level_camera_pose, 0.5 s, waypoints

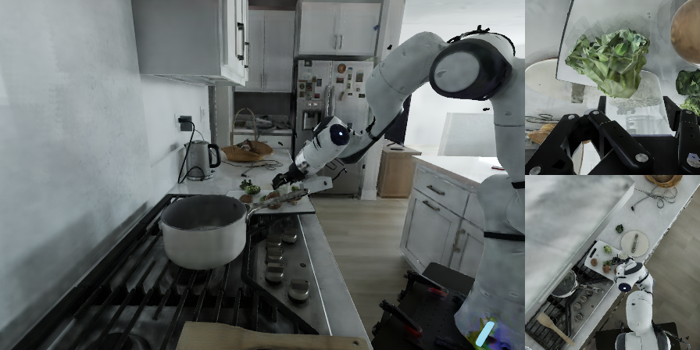R 80 335 938, -42 68 60, -82 0 -57, 63. Camera 421, 1 30 95, 100 -2 0
R520584485458568560418500443063

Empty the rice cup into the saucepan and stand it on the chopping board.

R520581484458568560418499443063
